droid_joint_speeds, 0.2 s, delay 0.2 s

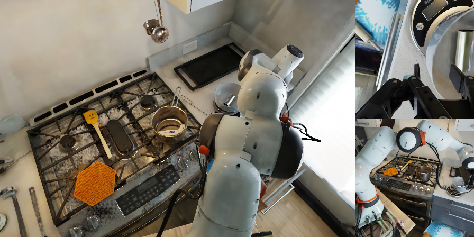R joints -29 47 -16 -74 28 120 -2, 610 -452 131, 16 12 -98, 77 60 20, 46. Camera 99 36 903, 53 -12 -84, -22 -97 0

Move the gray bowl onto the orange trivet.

[0.00, 0.06, 0.02, 0.01, 0.01, 0.05, -0.01, 0.48]
